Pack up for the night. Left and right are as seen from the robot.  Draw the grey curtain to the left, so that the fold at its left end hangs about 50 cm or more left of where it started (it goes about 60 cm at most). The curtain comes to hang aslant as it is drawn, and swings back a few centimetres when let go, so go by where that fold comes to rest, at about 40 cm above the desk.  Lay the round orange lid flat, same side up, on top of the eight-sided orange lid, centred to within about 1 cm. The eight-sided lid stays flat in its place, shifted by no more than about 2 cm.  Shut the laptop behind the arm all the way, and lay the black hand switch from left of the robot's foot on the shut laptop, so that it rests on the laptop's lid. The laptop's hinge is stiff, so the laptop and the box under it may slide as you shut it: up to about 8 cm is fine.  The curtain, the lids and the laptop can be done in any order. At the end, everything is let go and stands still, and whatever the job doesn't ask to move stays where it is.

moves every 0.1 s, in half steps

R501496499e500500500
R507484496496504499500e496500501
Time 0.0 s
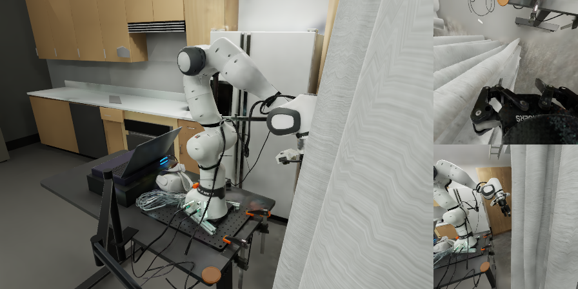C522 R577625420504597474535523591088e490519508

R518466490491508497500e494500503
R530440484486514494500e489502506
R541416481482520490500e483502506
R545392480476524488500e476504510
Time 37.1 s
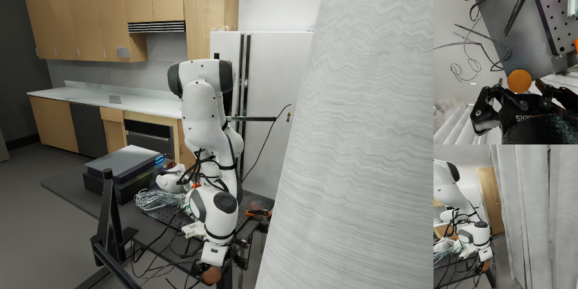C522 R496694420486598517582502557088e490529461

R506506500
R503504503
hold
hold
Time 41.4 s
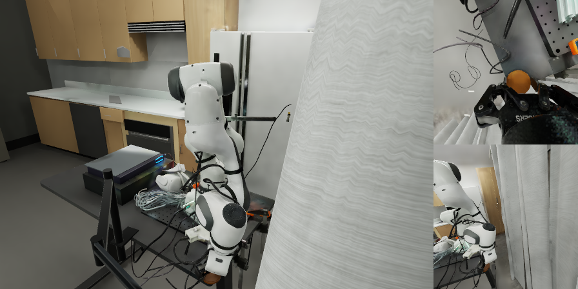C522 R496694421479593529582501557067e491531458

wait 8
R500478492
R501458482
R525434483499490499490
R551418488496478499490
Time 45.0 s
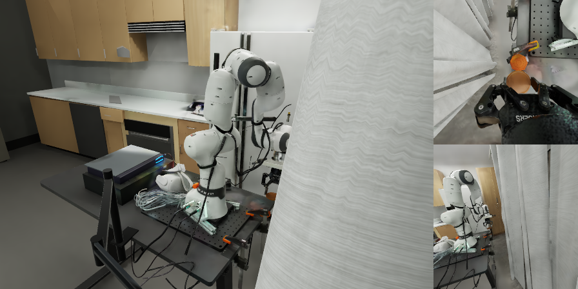C522 R569680521478593471414496551067e528524495

R516500507
R517500505499502493490
R514500506
R509500506
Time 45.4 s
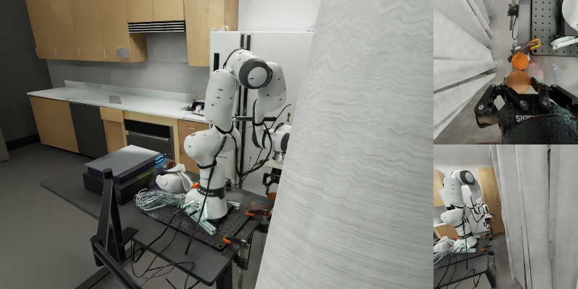C522 R571680521480594471415498552067e529525493

R504500504
hold
hold
hold
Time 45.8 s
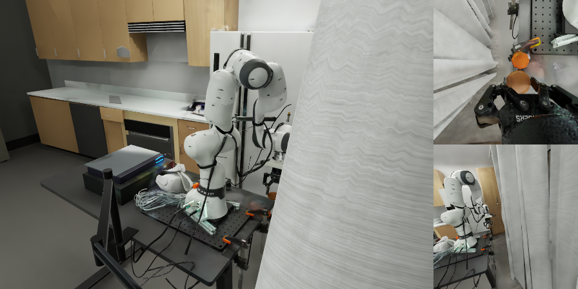C522 R571680522480594471415498552067e530525493

hold
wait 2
R484508487
R469516478
R443530461
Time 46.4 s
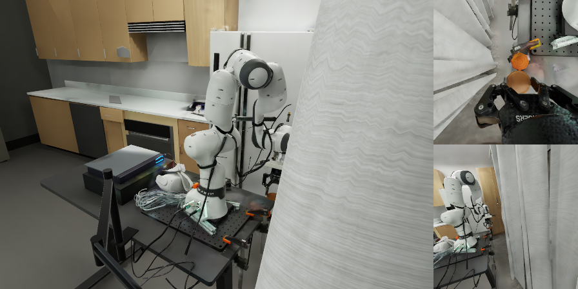C522 R570681520480593471415498552067e530525493

R422542448
R426546450
R437546455
R460542472
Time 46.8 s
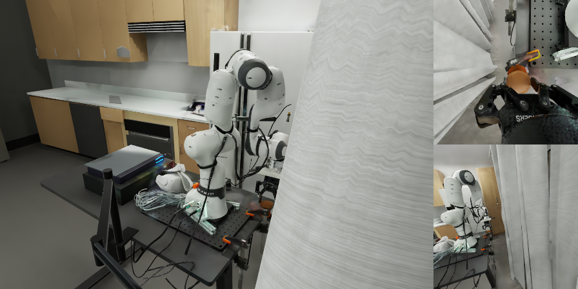C522 R561687512480593469414499552067e531525491

R474540489
R482534502506500500490
R484526504507502501490
R487518502507502501490
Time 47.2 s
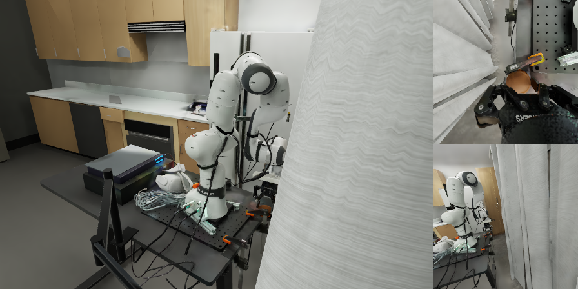C522 R559692509481593468414500551067e535528488

R490514496507502501490e511512472
R491510497e505508477
R493506501
R493504504
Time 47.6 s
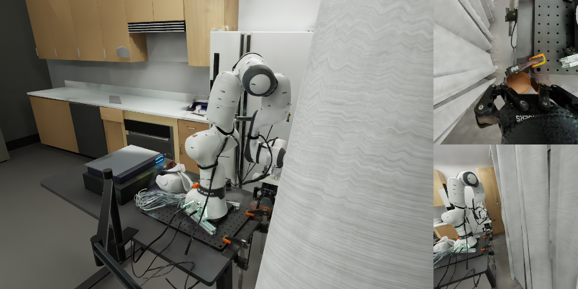C522 R558693508481593469414500551067e536529486

R494504506
R494504506
R493504504
R494504506
R494502506
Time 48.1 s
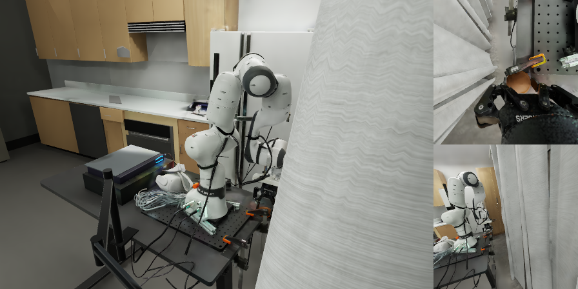C522 R558693508480593470415499552067e536529485

R496500504
R497498506
R497498503
hold
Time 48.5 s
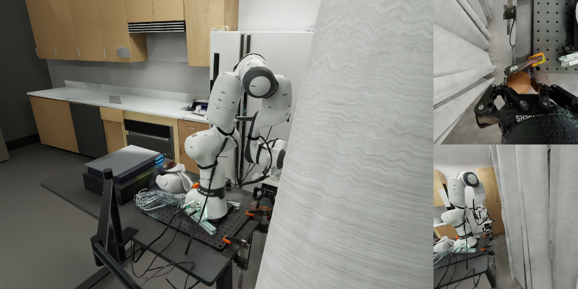C522 R558693509480594472415498552067e536529484

hold
hold
hold
hold
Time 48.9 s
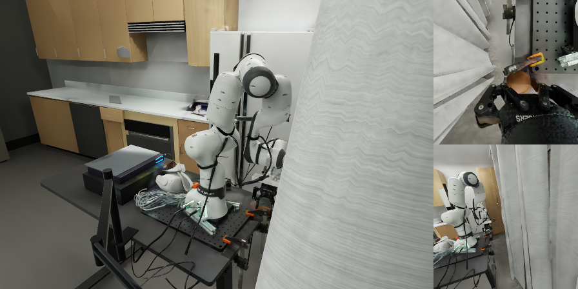C522 R557693509480594472415497552067e536529484

R501498496
R501498496
R501498496
hold
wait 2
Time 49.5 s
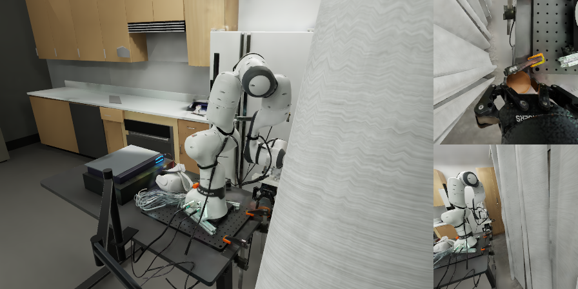C522 R558693509480594471415498552067e535529484

hold
hold
hold
hold
R501500501500500500514
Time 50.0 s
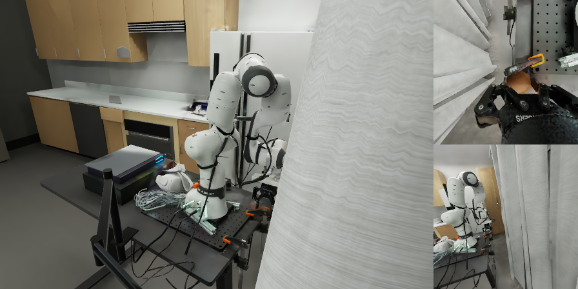C522 R558693509481594471415498552067e535529485

R501500501500500500514
R501500501499500501514
R501500501499500501508
hold
